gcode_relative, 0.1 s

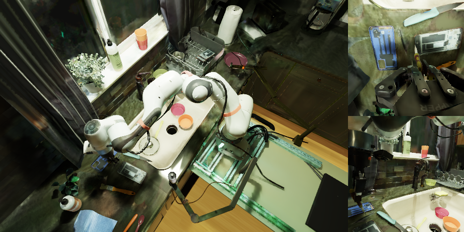R 581 -425 122, 7 4 -100, -4 100 3, 19. Camera 652 64 1182, -41 -32 -85, -62 79 0

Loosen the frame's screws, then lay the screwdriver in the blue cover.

G91 G1 X-0.2 Y-3.4 Z-0.9 A0.5 B-0.9 C-3.9 S0.0
